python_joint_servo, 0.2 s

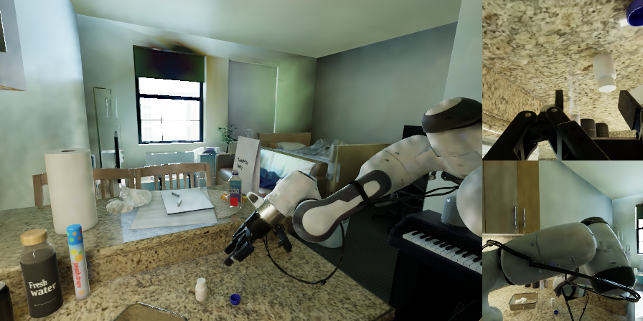R joints -62 74 58 -123 -74 166 -22, 578 171 107, 28 59 -76, -90 44 1, 60. Camera -4 465 539, 85 -49 -19, -49 -87 3
arm.servo_j([-1.083, 1.291, 1.017, -2.152, -1.295, 2.900, -0.380])
arm.gripper.move(0.060)

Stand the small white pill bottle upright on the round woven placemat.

arm.servo_j([-1.073, 1.320, 1.042, -2.158, -1.279, 2.867, -0.456])
arm.gripper.move(0.059)
